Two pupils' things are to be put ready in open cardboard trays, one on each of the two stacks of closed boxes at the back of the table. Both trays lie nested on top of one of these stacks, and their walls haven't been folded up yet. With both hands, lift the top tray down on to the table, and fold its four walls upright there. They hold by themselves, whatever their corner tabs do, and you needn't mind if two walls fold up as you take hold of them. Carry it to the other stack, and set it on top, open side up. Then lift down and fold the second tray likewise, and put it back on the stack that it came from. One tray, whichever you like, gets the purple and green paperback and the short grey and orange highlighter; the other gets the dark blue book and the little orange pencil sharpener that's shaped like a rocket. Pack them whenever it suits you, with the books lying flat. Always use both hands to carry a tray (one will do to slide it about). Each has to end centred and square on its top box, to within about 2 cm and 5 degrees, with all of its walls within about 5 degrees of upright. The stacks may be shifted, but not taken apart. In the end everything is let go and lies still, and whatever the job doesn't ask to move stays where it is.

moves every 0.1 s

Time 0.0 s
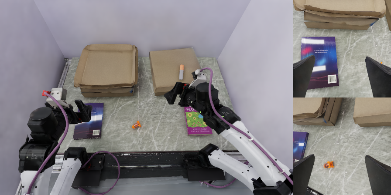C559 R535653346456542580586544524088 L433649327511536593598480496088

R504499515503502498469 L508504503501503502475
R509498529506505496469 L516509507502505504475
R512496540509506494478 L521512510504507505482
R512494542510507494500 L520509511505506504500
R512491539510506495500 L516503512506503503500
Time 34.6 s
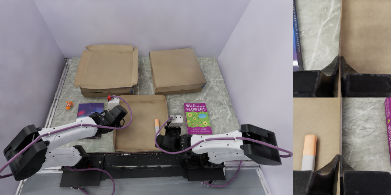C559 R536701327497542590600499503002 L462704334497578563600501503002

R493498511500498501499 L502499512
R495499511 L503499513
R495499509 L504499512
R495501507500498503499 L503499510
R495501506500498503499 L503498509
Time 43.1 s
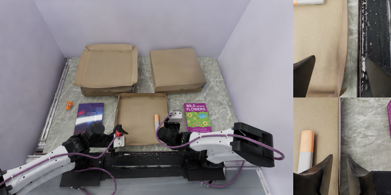C559 R536705333499543590600500502025 L482699300588547511506512401087

L513497517513504496500
L511496516512503497500
L510490517513503496500
L511486518513502495500
L511485518513502495500
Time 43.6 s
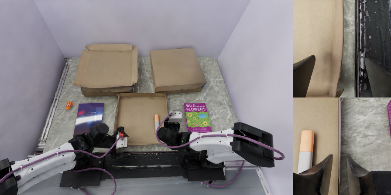C559 R536705333498543590600500502025 L481706299585553507503507400087

L510487517513502495500
L510487517512502495500
L510487518513502495500
L510487518512502495500
L511486518513502495500
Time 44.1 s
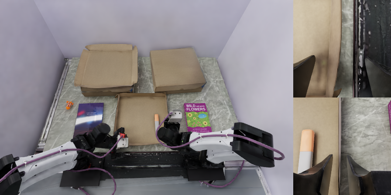C559 R536705333498543590600500502025 L480709298582557505503504400087

L511483519514502494500
L512480519515502493500
L512480519515502493500
L512480519514502493500
L512481519514502493500
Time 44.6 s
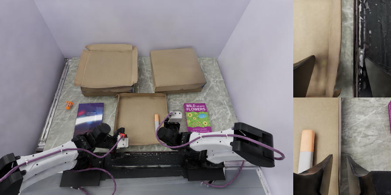C559 R536705333498543590600500502025 L480709299582556505503505400087

L511481518514502493500
L510482516512502494500
L508486512509501496500
L506490508505501497500
L505491506503500498500
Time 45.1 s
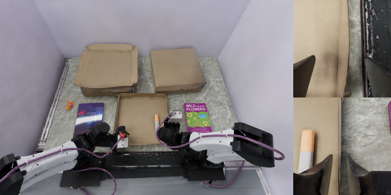C559 R536705333498543590600500502025 L482706302585552509501515401087

L504493504
L502495502
hold
L499502499
L499502499
L499502499
L499502499
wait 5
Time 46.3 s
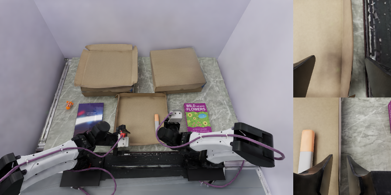C559 R536705333498543590600500502025 L483705303585551510501517401087

R499500500500500499475 L498501502499501501460
R499500500500500499475 L497500506499501501460
R499500500500500499484 L499497505497502499460
L502495500496504497460
L503496493493505497460
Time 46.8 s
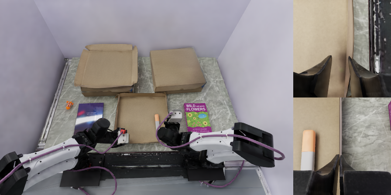C559 R536705333498543590600500502002 L482705305585552509503512401018

L503498491490505497471
L502500497491502499493
L500502501492500500500
L500501501494500499500
L500502500496500499500
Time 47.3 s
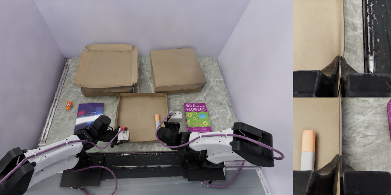C559 R536705333499543590600500501002 L483705304585552502501502400002

L499502499
L499502499
L499502499
L499502499
L499502499
L499502499
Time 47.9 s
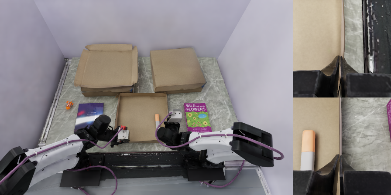C559 R536705333499543590600499501002 L483705304585552501501500400002

L499502499
L499502499
L499502499
L499502499
L499502499
L499502499
R508499493499502497499 L496502493497497503499
R518497486498504494499 L492501488494495506499
R518493483498504495499 L493496484495495506499
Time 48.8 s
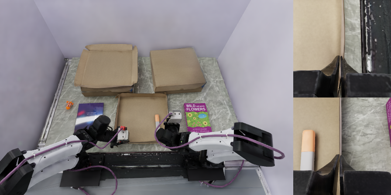C559 R536704331500543590600498501002 L482705303585552501501499400002

R519489482499504496499 L494492484496494505499
R519487485500504496499 L495491487497494505499
R520485487501505497499 L495490489498494505499
R520483489503505496499 L495490491499495506499
R520481490504505496499 L495488491500495506499
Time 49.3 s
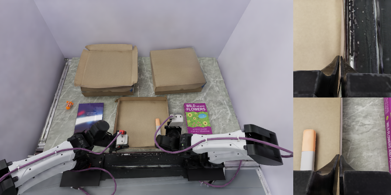C559 R536700324498547588600497503002 L483700295586551499501496400002

R520477492505504494499 L493486492501496507499
R521473494505503492499 L492484492502497507499
R521464498506503492499 L492475495503497507499
R522457501507503492499 L492468498504497507499
R522450503507503493499 L493459501504497506499
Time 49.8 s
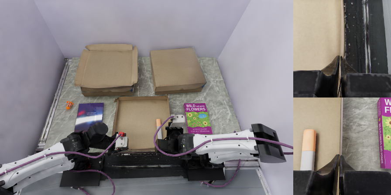C559 R536689320499547589600496504002 L483691291585553499501497400002

R521445505508503493499 L492454503505496506499
R513440506508500495499 L495446503506498503499
R506438506508498496499 L499441503507499501499
R500442510508497499499 L505441506508500498499
R495446512507496501499 L511441509509501495499
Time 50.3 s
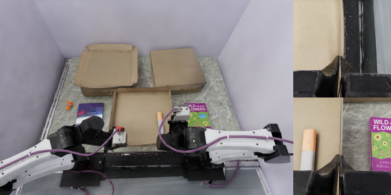C559 R536668321497543590600495506002 L483672291584553501502500400002

R498460517505496503499 L516452515509501494499
R500469520505496504499 L520460520509501494499
R501480523504496506499 L522469524509501494499
R501488523503495506499 L522475525508501494499
R499495524502494507499 L521481526507501494499
